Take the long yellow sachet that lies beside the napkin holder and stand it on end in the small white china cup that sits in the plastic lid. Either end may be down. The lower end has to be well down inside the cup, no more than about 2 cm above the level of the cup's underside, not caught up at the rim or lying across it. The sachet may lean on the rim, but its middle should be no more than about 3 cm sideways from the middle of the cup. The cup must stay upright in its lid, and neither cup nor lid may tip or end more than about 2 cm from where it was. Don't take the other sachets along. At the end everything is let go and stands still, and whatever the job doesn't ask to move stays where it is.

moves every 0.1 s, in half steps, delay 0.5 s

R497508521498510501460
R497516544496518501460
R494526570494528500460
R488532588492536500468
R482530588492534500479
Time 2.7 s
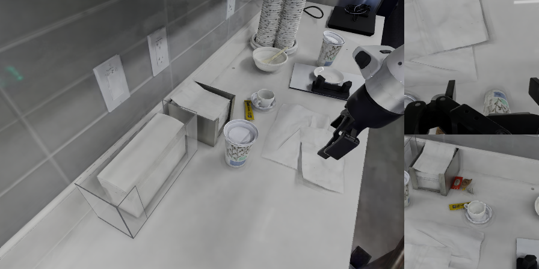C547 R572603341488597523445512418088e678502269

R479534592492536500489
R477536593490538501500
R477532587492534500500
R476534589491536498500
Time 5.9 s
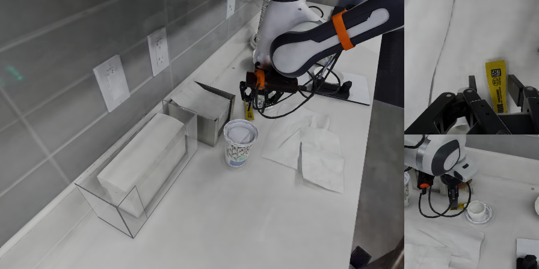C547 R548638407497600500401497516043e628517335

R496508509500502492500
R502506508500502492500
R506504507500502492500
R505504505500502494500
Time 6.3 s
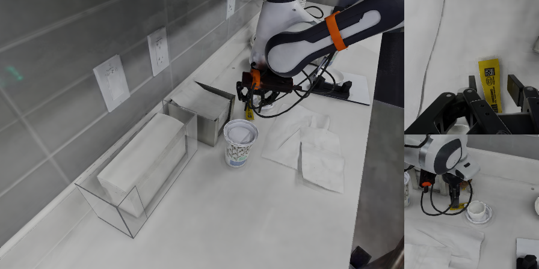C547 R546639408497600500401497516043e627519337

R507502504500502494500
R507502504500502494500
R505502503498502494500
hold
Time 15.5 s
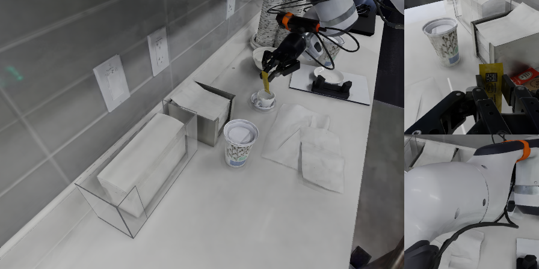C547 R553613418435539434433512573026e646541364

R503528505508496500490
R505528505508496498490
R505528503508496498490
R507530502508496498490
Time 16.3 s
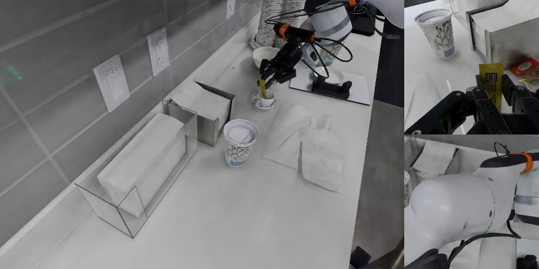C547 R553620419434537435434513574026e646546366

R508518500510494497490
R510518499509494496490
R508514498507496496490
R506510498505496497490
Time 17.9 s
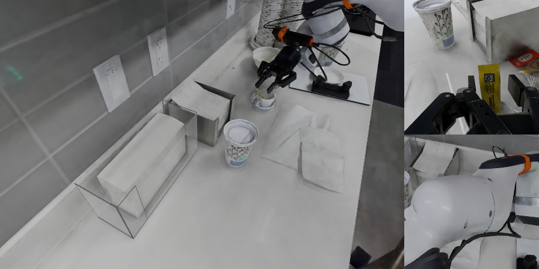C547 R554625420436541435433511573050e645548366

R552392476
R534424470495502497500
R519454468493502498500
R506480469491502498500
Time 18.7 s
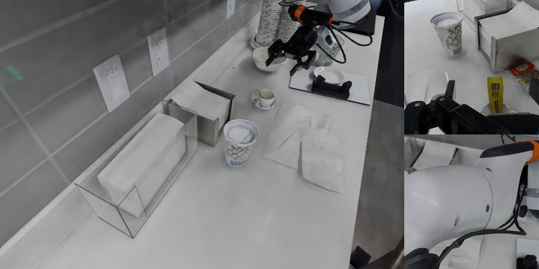C547 R563608422436542436432508573088e649539363

R502484491
R501486496
R499490498
R498496499
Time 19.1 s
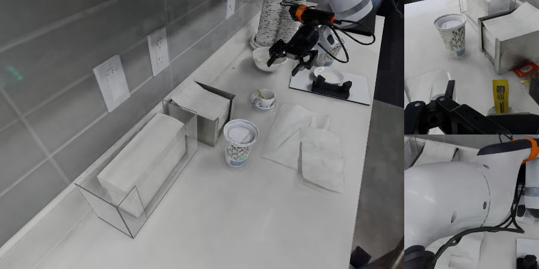C547 R563608420437542435432510573088e650537362

R496502501
R496504501
R497504503
R497504505
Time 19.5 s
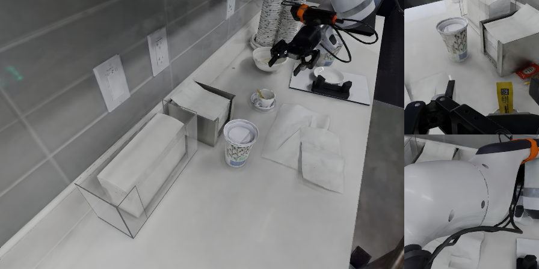C547 R564606419436540435433512573088e650536361

R497504505
R497502505
R497502505
R497502505
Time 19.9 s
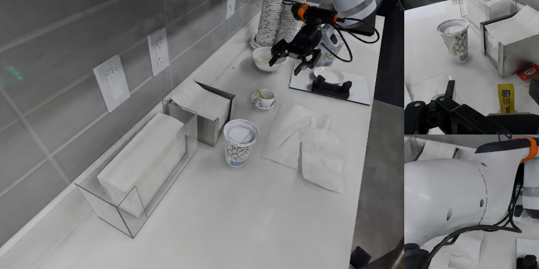C547 R564606418436540435433512573088e650535361

R497502505
R497502505
R497502505
R497504505
R497504505
R497502505
R497502505
hold
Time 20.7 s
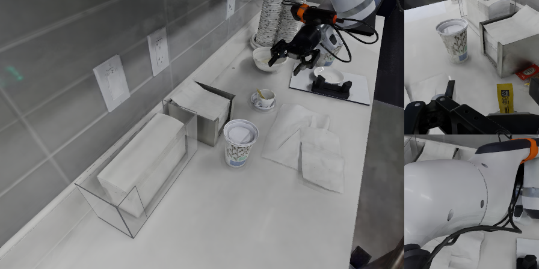C547 R563606418435540435433512573088e650535361

done
